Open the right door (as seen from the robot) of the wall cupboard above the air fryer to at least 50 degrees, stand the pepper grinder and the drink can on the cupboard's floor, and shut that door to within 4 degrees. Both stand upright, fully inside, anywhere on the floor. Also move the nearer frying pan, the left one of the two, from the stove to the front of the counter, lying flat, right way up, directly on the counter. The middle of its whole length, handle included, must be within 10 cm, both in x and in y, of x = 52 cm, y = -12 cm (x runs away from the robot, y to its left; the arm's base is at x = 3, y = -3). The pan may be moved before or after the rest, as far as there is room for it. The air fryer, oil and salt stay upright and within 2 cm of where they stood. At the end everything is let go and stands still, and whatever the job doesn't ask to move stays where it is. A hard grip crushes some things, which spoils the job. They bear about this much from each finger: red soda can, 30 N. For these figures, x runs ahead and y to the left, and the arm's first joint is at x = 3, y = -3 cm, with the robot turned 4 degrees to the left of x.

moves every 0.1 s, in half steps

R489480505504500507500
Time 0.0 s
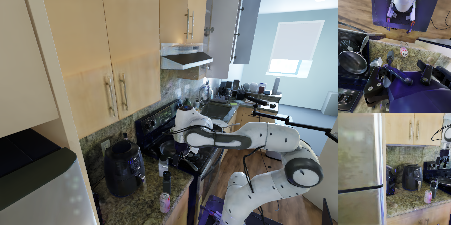C523 R512660431493600505461502408088e624606374

R479458507505500513500
R460422513512502526500
R446390517516502535500
R439368518518502543500
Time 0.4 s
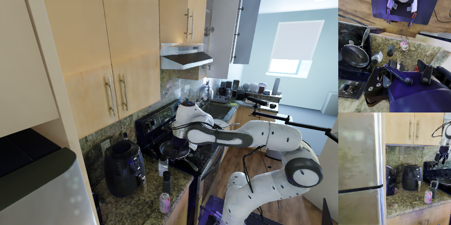C523 R507653434484598510461503408088e624606374

R438358516519504545500
R437356513519504547500
R439356510519506547500
R436358509517506547500
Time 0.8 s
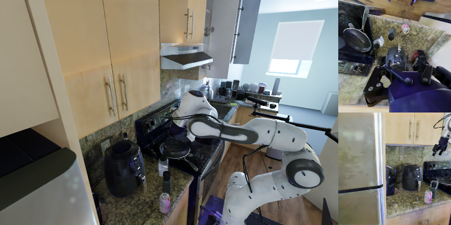C523 R495630439461590521460504409088e625606374

R436358509517506547500
R437358511517504547500
R437358513517504547500
R437360513515504548500
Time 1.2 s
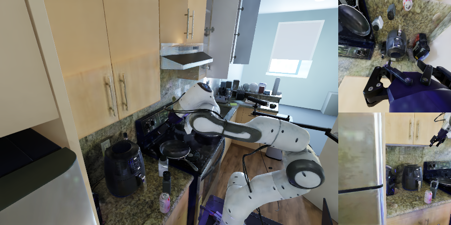C523 R485609441442575531458505409088e624606373

R434360515515504546500
R430360518515504546500
R424360520515504546500
R421360524515506546500
